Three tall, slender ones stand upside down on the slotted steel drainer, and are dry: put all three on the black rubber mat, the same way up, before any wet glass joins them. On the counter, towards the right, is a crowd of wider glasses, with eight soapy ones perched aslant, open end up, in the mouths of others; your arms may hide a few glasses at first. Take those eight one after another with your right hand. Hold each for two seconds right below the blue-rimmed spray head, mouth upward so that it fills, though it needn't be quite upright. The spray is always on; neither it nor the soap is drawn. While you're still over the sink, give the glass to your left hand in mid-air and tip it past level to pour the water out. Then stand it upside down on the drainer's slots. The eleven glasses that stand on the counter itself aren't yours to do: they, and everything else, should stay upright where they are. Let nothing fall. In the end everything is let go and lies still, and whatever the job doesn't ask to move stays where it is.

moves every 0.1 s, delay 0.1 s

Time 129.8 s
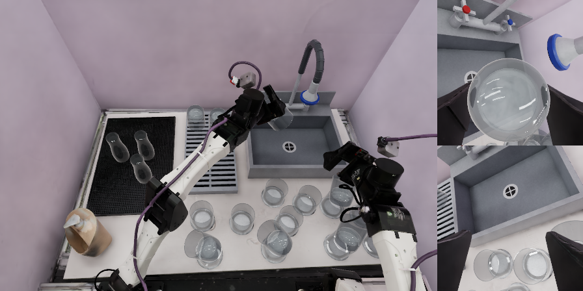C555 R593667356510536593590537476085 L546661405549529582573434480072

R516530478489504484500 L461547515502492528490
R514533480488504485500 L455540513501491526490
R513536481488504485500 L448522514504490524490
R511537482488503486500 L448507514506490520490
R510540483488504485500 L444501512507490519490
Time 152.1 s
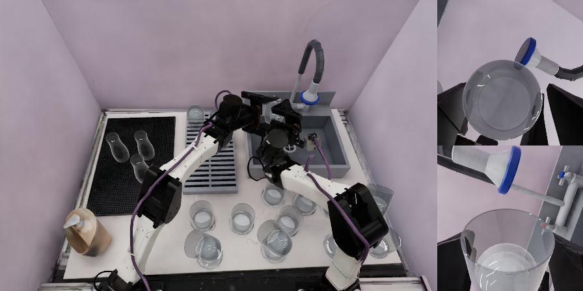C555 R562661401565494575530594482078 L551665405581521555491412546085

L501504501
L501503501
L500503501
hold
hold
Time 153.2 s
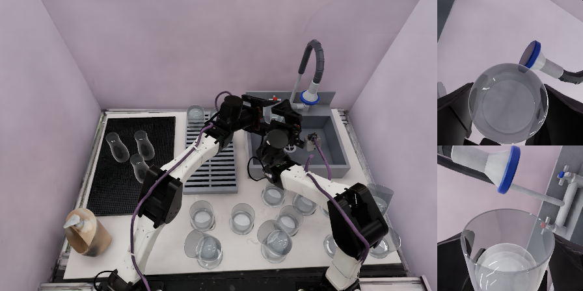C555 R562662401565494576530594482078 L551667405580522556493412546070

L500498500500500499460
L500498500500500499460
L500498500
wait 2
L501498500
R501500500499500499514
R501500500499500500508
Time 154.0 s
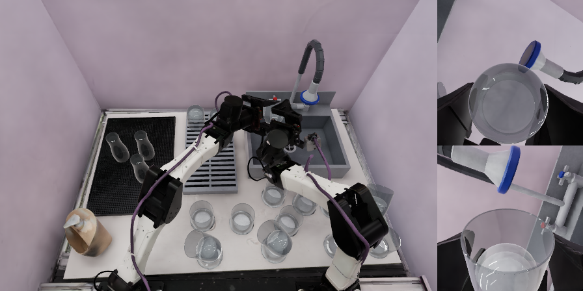C555 R562662401565494576530594482078 L551667405580522556493412546070

R501500500499500500508
L500496500
L500495499
L500494499
L499494499
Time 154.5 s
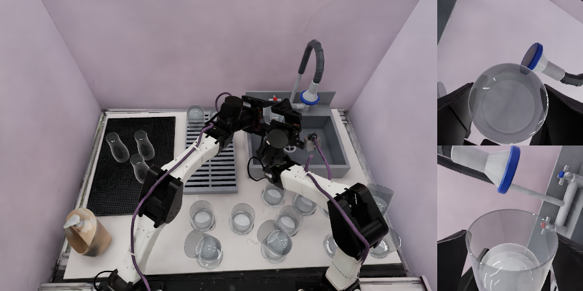C555 R562662401565494576530594482085 L551668405580523555492412548070

L499494499
L499494499
L500494499
L500495499
L500495499
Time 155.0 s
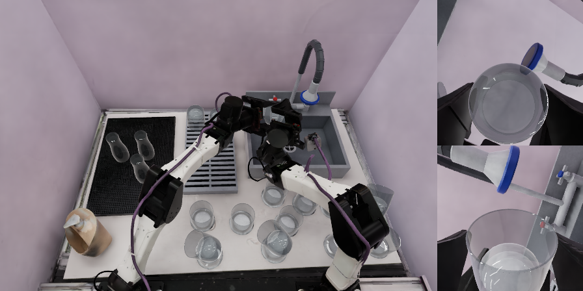C555 R562662401565494576530594481085 L551668405580523555492412548070

L499495499
L499495499
L500495499
L500495499
L500495499
L499495500
L499496500
L499495500
L500496499
L500496499
R498501499 L500496499
R497503497500500499500 L500496499
R494506489499500498500 L500496499
R490509481 L500497499
R484512469497500498500 L499497500
R483513460496500497500 L499498500
R487509460495500496500 L499498500
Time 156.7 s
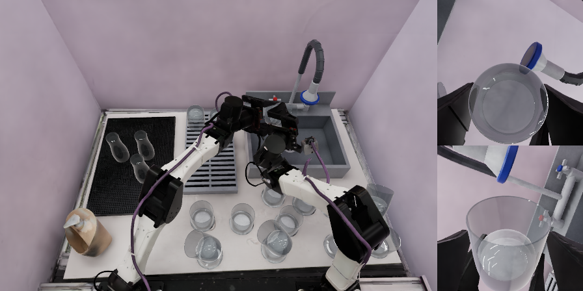C555 R558663396563494578532593481085 L551668405580522555492412547070

R492507463494500494500 L500498499
R496506471491499491500 L500499499501500502490
R497508477488497488500 L500500500503499504490
R498511482485494486500 L500504501508499509490
R497517484482492483500 L500507502512498513490
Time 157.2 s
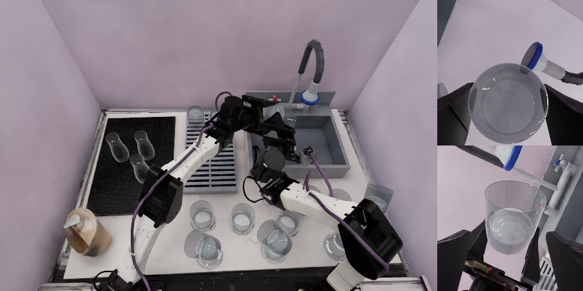C555 R554660385559494581537591479085 L551668405580523556494411545070

R495522485481490481500 L500509502515498517490
R492527485480489480500 L500510502516499520490
R491532485479488480460 L500510502517499521490
R491534484478488480460 L499509503518499522490
R490535484478488480463 L498510504518499523490
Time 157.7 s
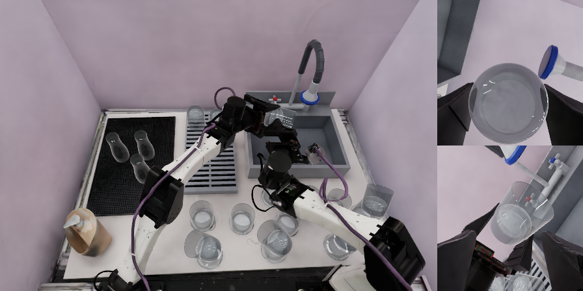C555 R553659379549498587552581472061 L551672406575528561511405529070

R489537484478488480489 L496513504518500524490
R484540486478488480493 L495513505517500525490
R481543488478488480500 L495515505517500525490
R479542489478489481500 L494516505516500525490
R479538489479489481500 L494519505515501526490
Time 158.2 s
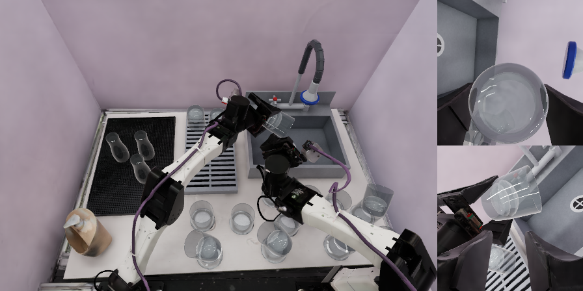C555 R548666374536509593569564467037 L550674406567532566536407508070

R479532489481490482500 L492521505514501526490
R479531489482490483500 L491519506514501527490
R480533487482490482500 L484517509514501526490
R481534487481490482500 L476513510514501526490
R484532486483491482500 L466507513514500522490
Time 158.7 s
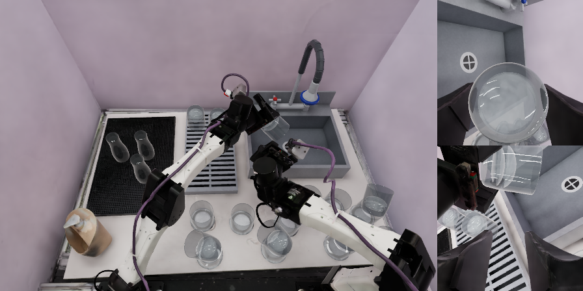C555 R541673370525522594582546467037 L547677407560536571560421490070

R487529487484492484500 L459498512513499520490
R490528487486493485500 L452489513513498516490
R492526488487494485500 L447474516516497513490
R492524487487494485500 L445466516518498512490
R492523487488494485500 L448463514519499511490
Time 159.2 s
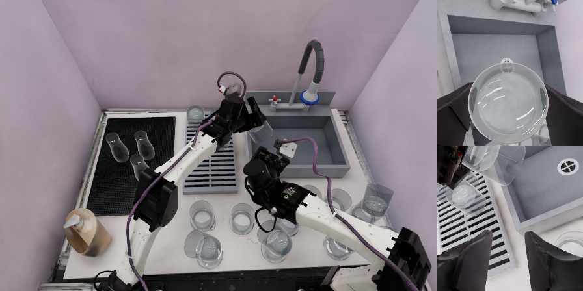C555 R536679365518534592591531471037 L533680410553541575576438480070

R493522486488494486500 L451466512518499512490
R494523486488494486500 L453472509517499512490
R495522485488494485500 L453477507516499513490
R495521485488494485500 L452481505515499513490
R496521484488494485500 L451482504514498513490
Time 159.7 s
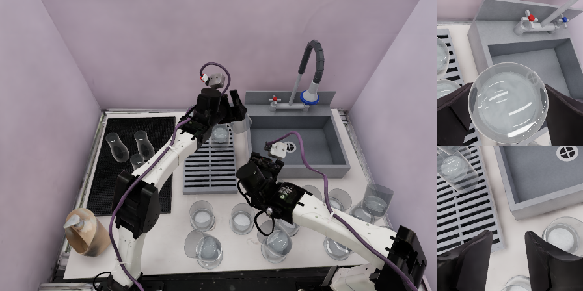C555 R533682360514544589595518476037 L515671412547533582584454471070

R497521484489494485500 L450481502514498513490
R500518489491496488500 L465483502511499509490
R500517488491496487500 L465483500511499509490
R500516487491496487500 L464485499511499510490
R499516485490494486500 L457490496511498512490
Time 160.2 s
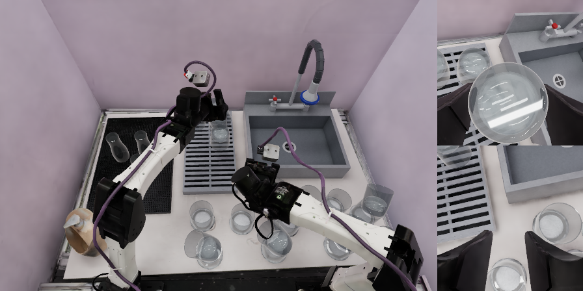C555 R532685354513552585598506481037 L499666412541529587590470468070

R500516488492496488500 L466491499509498510490
R502516486491495487500 L466499501507498511490
R501516483490494485500 L468509502505498513490
R501514485491495486500 L474516501502498512490
R501514484491495486500 L479529505498498513490
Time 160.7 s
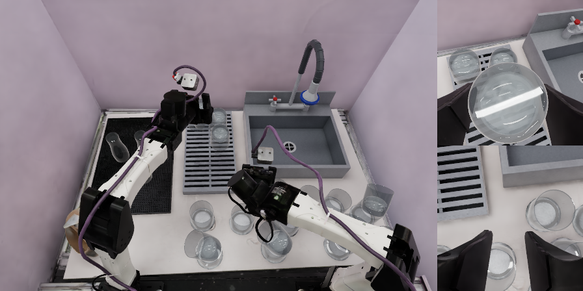C555 R531687349512559580599496488037 L487665409535527590594484468070

R504514484491495486500 L485535510496498513490
R504513484491495485500 L488542511494498513490
R504512482490494485500 L489556514492498512490
R505512481490494484500 L489569516491498512490
R506512482490494485500 L490575517490498511490
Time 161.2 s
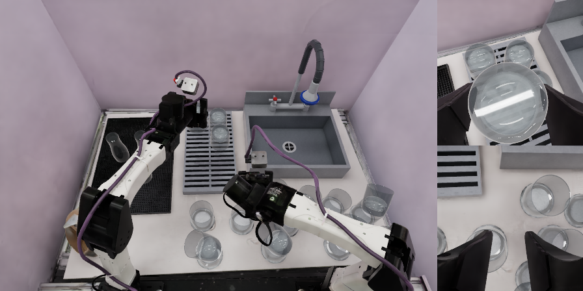C555 R531689343512566574599486496037 L483671410532531590595495468070

R508511479489493483500 L490568516492498508490
R509510477488493482500 L491554516495497505490
R511509473487492480500 L492534513498497503490
R513508471486491479500 L493522512500498502490
R517507470486491478500 L494517510
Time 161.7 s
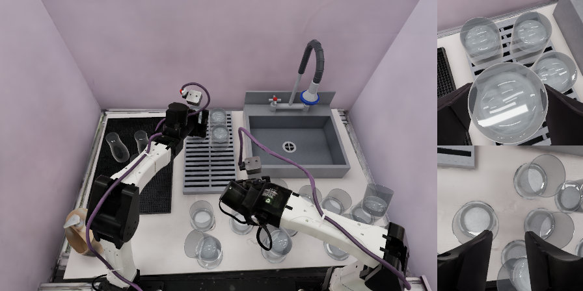C555 R532689334515573567597475506037 L482687413529539587595499469070

R520505470486492478500 L494519509499498502490
R521503471486492478500 L494521507497498502490
R520502474487493478500 L493522507497498502490
R519501478489494480500 L493522506496498502490
R516503486492496483500 L495517504497498502490
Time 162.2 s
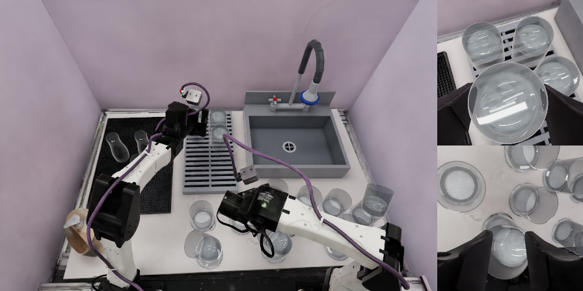C555 R535687324521580557590462520037 L481688414529538588595500469070

R515503489494496485500 L497508501
R513502491495496486500 L500500499
R511501491495496487500 L502496499
R509501491495496487500 L502496499
R509502493496496488500 L502496499
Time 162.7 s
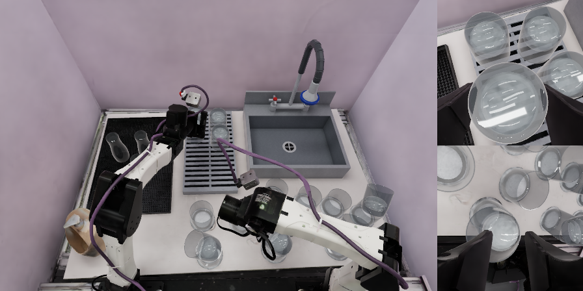C555 R539686320526582552586457526037 L480692415526541587596501471070

R509502493496497487500 L502497499
R510502493496497488500 L502497499
R508502496497497489500 L502497499
R507503498498497490500 L502497499
R506503500499498491500 L501497499
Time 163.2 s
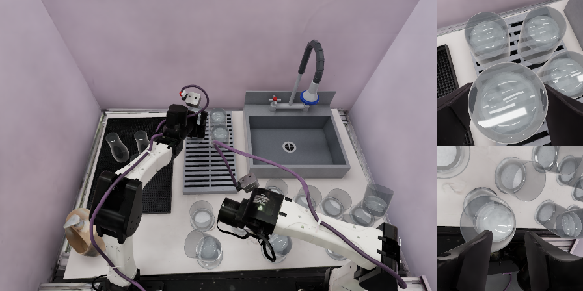C555 R540686317529583549584454529037 L480692415526541587596501471070

R505503501500498492500 L500497499
R504503501500498492500 L500497499
R504503501500498492500 L500497499
R503503501500498493500 L500497499
R503501502501498495500 L500497499
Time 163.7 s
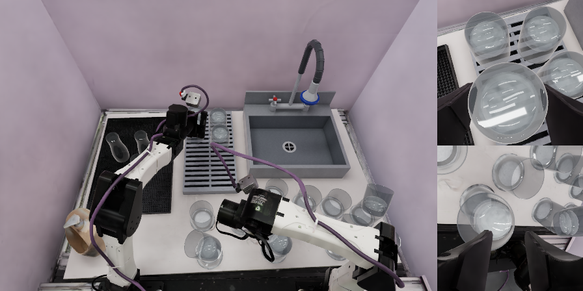C555 R541686316531582547582451531037 L480692415526541587596501471070

R503499503502499497500 L500497499
R503498503502499498500 L500497499
R502498503 L500497499
R501499502 L500498499
L500498500
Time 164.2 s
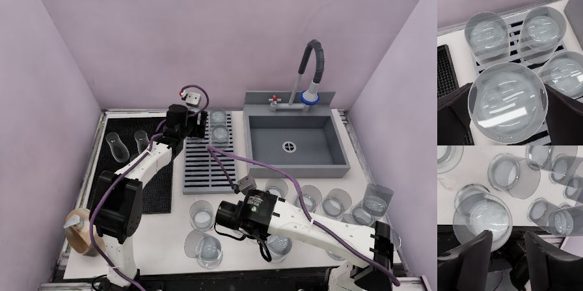C555 R541686317534581548579448532037 L480692415526541587596501471070

L500497500
L500497500
L500498500
R501504500 L500502503
R503507500 L500507506501500499490
R507514501501500500500 L501520512502500498490
R510519502 L502529516502500498490
R510519503502499501500 L503537518502501498490
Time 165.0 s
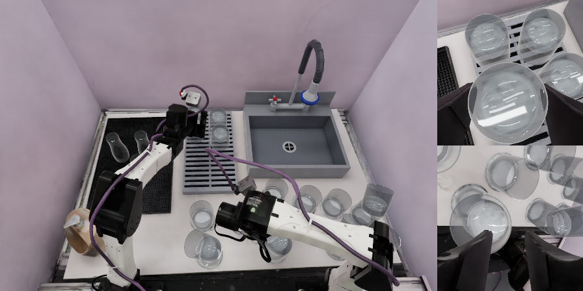C555 R543688317536580548578446532037 L480691416527539588596501471070

R505512504502499503500 L502540515
R505510505503500504500 L501544512
R505511505502500504500 L500540510
R507513505502501503500 L499535510499501498490
R506511505502501503500 L499533510
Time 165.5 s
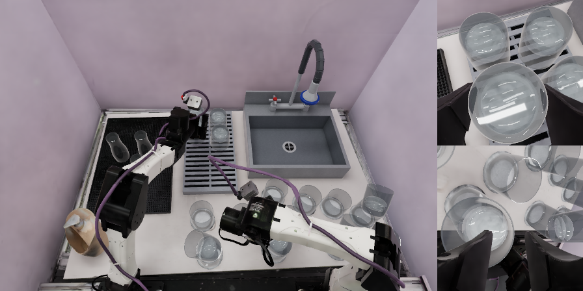C555 R546693317536579549576445534037 L481698419527537589596501471070

R505509504502501503500 L498533508
R505509504502501503500 L499533508
R505509504502501503500 L500533506
R506509504502501503500 L500534505
R505508504502501503500 L500533504
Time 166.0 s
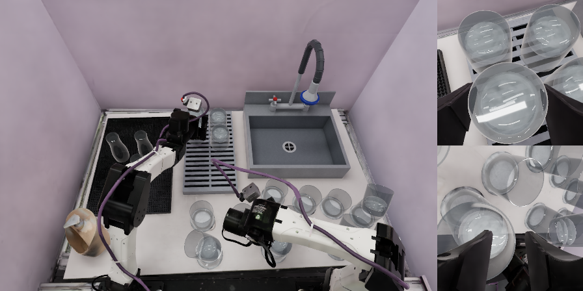C555 R547697317536579550576444534037 L480702421527535590596500471070

R504505503502501503500 L500531503
R502503503502501503500 L500527503
R502502503502501503500 L500525503
R502502502501501503500 L500525503
R502502502501501503500 L500525503
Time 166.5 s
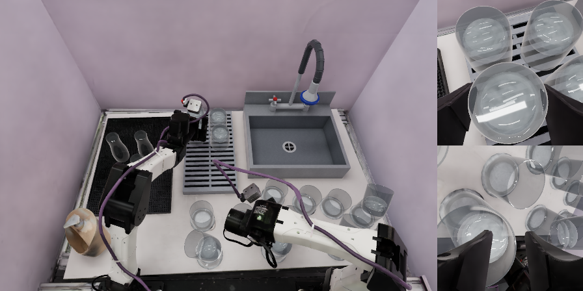C555 R548698318535579551576444534037 L480703421527535590596500471070

R502501502 L499524502
L498517501
L499506500
hold
hold
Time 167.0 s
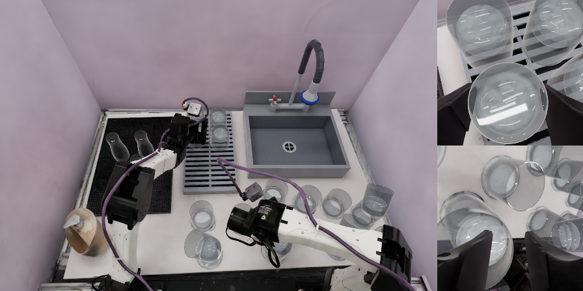C555 R549698318533579551578446533037 L480710421528537588595499470070

hold
hold
R500501499500500499464 L500500500500499500516
R500501499500500499464 L500500500500499500516
R500501499500500499477 L500500500500500500516
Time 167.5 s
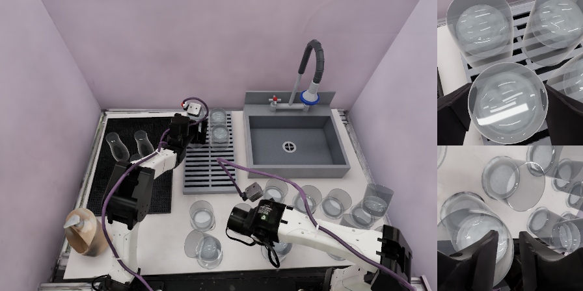C555 R548698318533579552578446533016 L480709422528536589595499470077

R500501498499500499492 L500504498
R500501498499500499492 L499507497497500502500
R500501498499500499493 L499507497497500502500
L499507497497500502500
L500507496497500502500
L500506497
R501496500500501501493 L500497498499500501500
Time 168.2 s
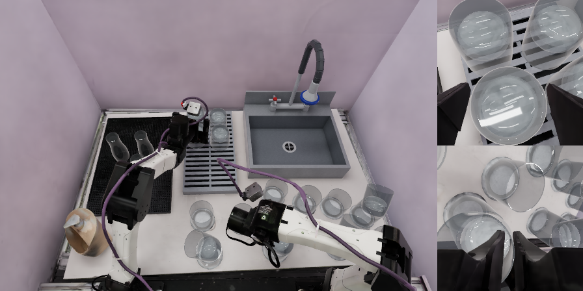C555 R548698318533579552578446532009 L480708422528536589595498470085

R502491500502500503493 L501488499501500500500
R504477499504500508493 L500466496503500499500
R505464498507500513493 L499445493505500499500
R507449498508500514493 L499426487505500497500
R505455498507500512493 L500430490506500497500
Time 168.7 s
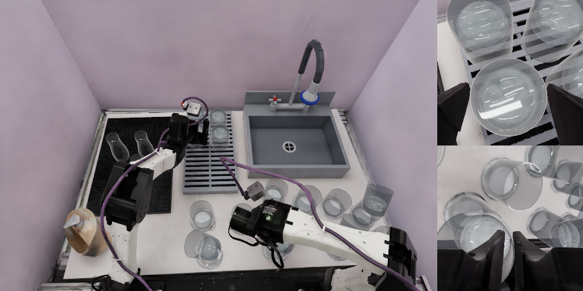C555 R549695318530579554580449531009 L480707420528539588596498470085

R504450499506500510493 L501428487505500496500
R504455500504501508493 L513444489501500490500
R504452501504503509493 L524458488497499485500
R501462505505506515493 L537466492495499479500
R500474508505508519493 L547472492494500475500
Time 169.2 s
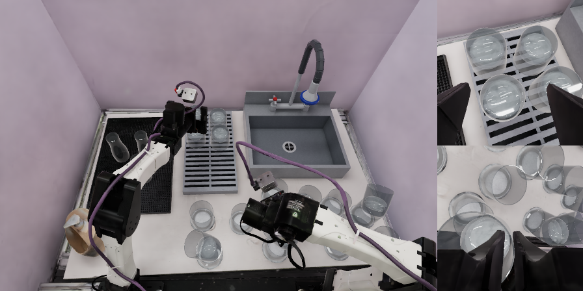C555 R550680318522579557585456528009 L481687417529534589596491472085

R500485507504508517493 L539477494495500479500
R496487510506508520493 L538483496494500479500
R491489513508509524493 L539489498492499478500
R489491513508508522493 L533493499493500482500
R489490515509509524493 L536495499492500481500
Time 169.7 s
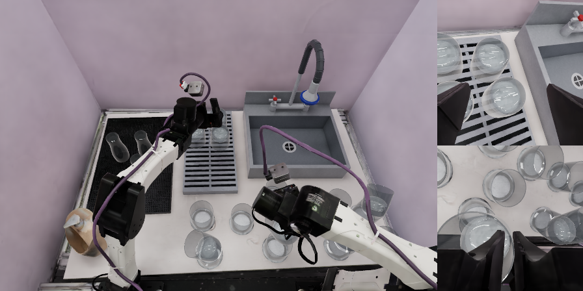C555 R552677320517580557593468518009 L496678415537531588591467473085

R487489517510509526493 L543496495492502481500
R487489516509508524493 L537495497493502484500
R486486518511508526493 L541493495493502483500
R484482520512508527493 L542491494492502481500
R484483519511507525493 L535493496494501484500
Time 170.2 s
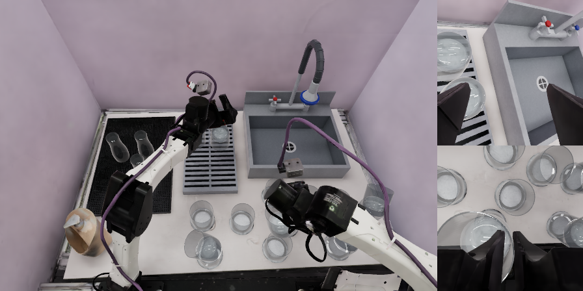C555 R552677324509579560598484507009 L509676413544530585582448476085

R483479523512507526493 L539492494492502482500
R481477526514507528493 L542492492491502481500
R481478524513506526493 L536492494492502483500
R479477534513505526493 L534493493491502483500
R475475544513504526493 L532495493489502482500
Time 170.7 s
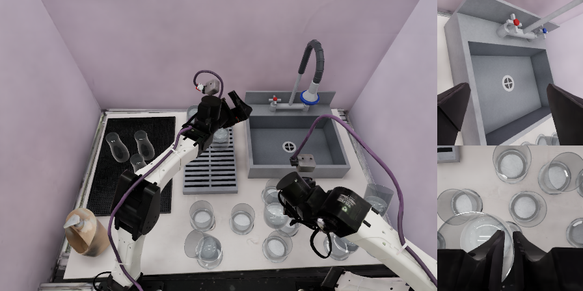C555 R552676328501576565600501497009 L522672411551527582570431480085

R474476546513503525493 L528496495490502484500
R476479551513501522493 L522499497490502484500
R477481554513499519493 L518501498490502485500
R481481559513500518493 L516501499489502484500
R482478550514499516493 L513500500492502487500
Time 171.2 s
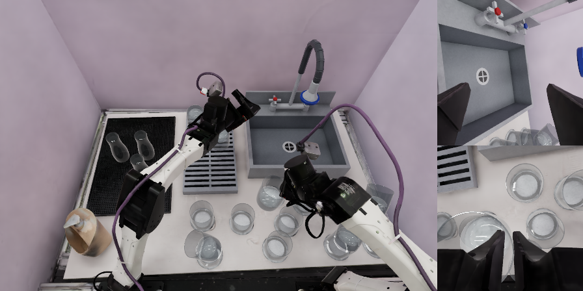C555 R551677341496574567598517487009 L529671409556527578556418489085

R485476550515498515493 L512499501492502487500
R489474551517498515493 L512498501492503486500
R494474558517499515493 L512497502491503485500
R493474550517498513493 L511498501493503487500
R495473550517497513493 L509497503493502487500
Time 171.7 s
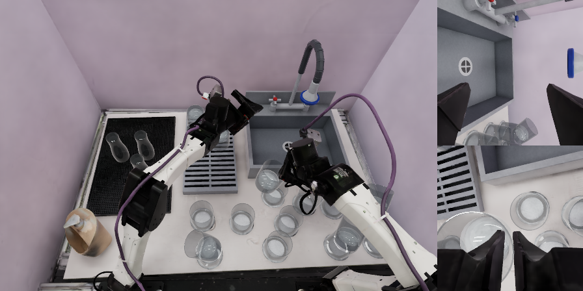C555 R553680356494572569595525482009 L532672408561528574543410498085

R498471551519497513493 L508495504493502486500
R503470557520498513493 L507494505492502485500
R501470550519498511493 L505494506494501487500
R502470549520497510493 L504494507494501487500
R505467549521496509493 L504493507493501486500
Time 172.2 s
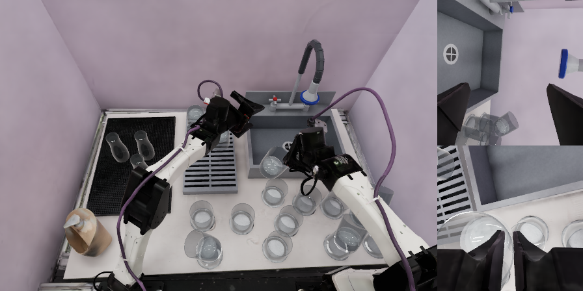C555 R559682368494570571593530478009 L535673407565529570532406509085

R511465554523497510493 L505492507492502484500
R509466547521497508493 L504493507494502487500
R511466546522497507493 L503493506494502487500
R512464545523496507493 L503492506493502487500
R518463549524497507493 L504491506492502485500
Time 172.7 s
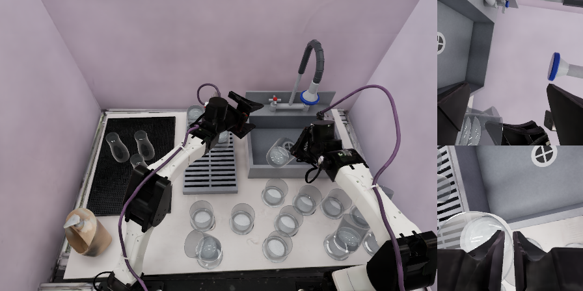C555 R567685379494566575591535477009 L536674408569528566520404520085

R514464543523497506493 L503492506494502487500
R517466541522497504493 L503494506493502487500
R518465539522496504493 L503494506493502487500
R525465541523497504493 L503494506491502486500
R520464537522497503493 L502494506494502488500
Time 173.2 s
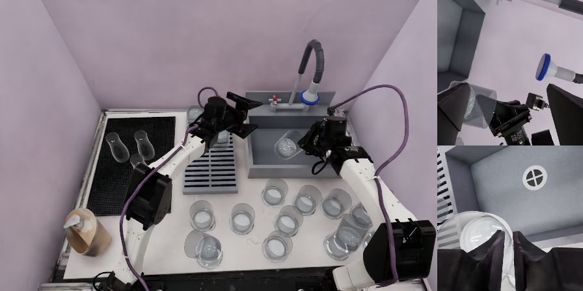C555 R577687388494562578589539475009 L537673408574527562508405531085

R522464537523497502493 L501494505493502488500
R522463537523496501493 L501493506493502488500
R528463539524496501493 L501493506492502487500
R521462534523497500493 L501494506494502490500
R514466540521498500493 L500495505495502491500
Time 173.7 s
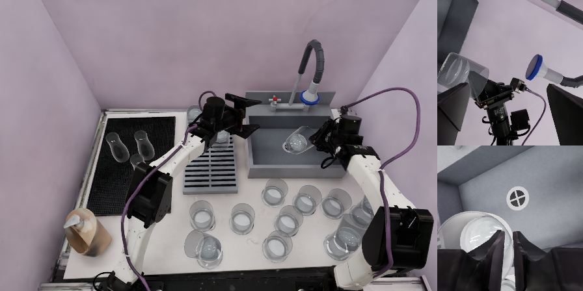C555 R590691395497559581587541473009 L537673409577525558497410543085

R505468547520498500493 L500494505496502492500
R499466545519497501493 L500494504498501493500
R492465546518498501493 L500494505500501495500
R486458543518499501493 L501495505501501496500
R483452544519500501493 L500496505502501497500
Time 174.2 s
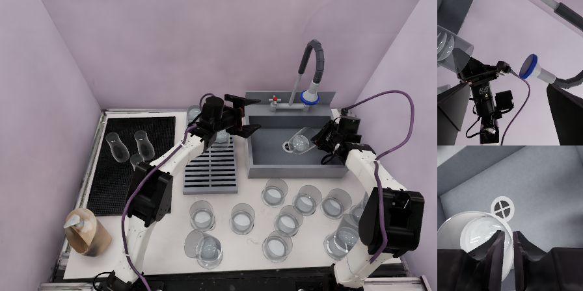C555 R594701401499562578586540469009 L537673409579524556492413548085

R481453542519501501493 L500497505502501497500
R484457537517501502493 L499497504
R488458533517501502493 L499497503
R491456532517501502493 L500496501
R491455530517501502493 L501496500
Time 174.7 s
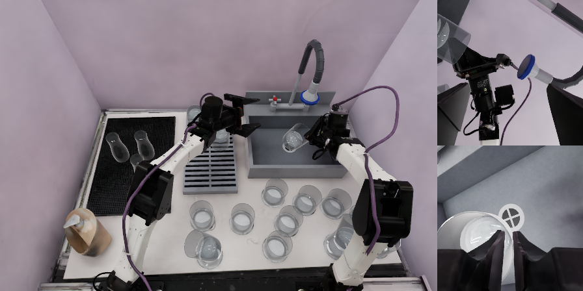C555 R590703407501563578586539467009 L537673410580522556491413548085

R489454530517500502493 L501498499
R488455530517500503493
R487457529516500503493 L501502499
R489456527516500503493 L501502499
R490455525517499503493 L501502499
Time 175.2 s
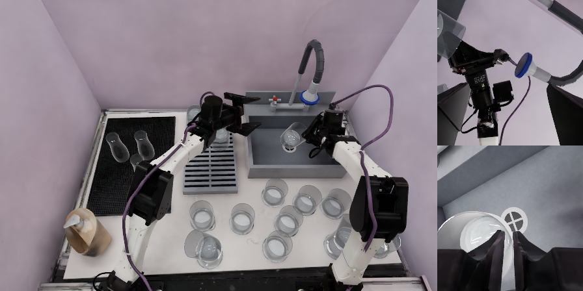C555 R588704409503563577586539465009 L537671411580521556490412547085

R492453524517499503493 L501502499
R493451524518499503493 L501502499
R493451524518499502493 L501502499
R493451524518499502493
R494453523517499502493 L500502499
